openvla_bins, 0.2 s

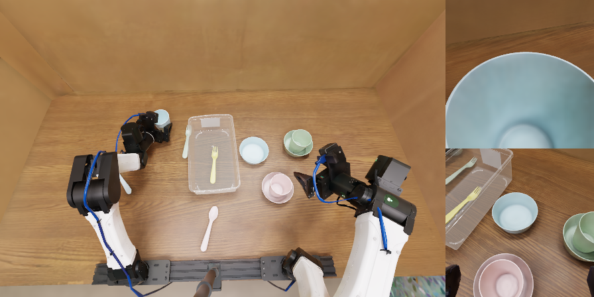R 251 55 603, -43 -33 84, 85 -47 24, 91. L -270 -114 906, 28 -66 70, 95 27 -13, 92. Camera 814, -1 -43 -90

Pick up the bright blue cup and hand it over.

86 127 121 128 108 84 251 128 128 128 128 128 128 137
